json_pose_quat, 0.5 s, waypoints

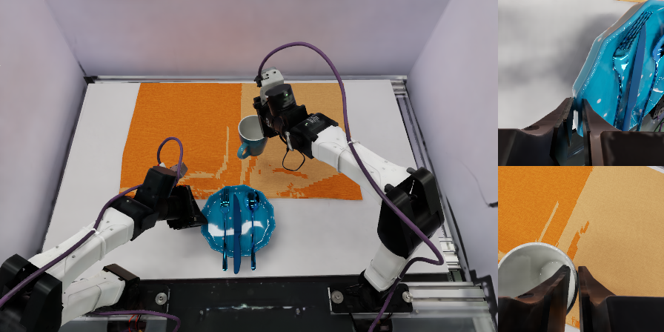R 416 -44 210, 76 31 -57, 39 -92 1, 8. L 190 123 83, 37 -52 -77, 1 -83 56, 8. Camera -168 11 964, 51 -1 -86, -1 -100 1
{"right": {"position": [0.416, -0.044, 0.210], "rotation": [0.085, -0.867, -0.177, -0.458], "gripper": 0.008}, "left": {"position": [0.190, 0.123, 0.083], "rotation": [0.288, 0.939, 0.062, 0.179], "gripper": 0.008}}

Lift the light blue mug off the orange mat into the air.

{"right": {"position": [0.405, -0.044, 0.221], "rotation": [0.082, -0.867, -0.154, -0.467], "gripper": 0.000}, "left": {"position": [0.171, 0.131, 0.037], "rotation": [0.268, 0.943, 0.081, 0.181], "gripper": 0.000}}
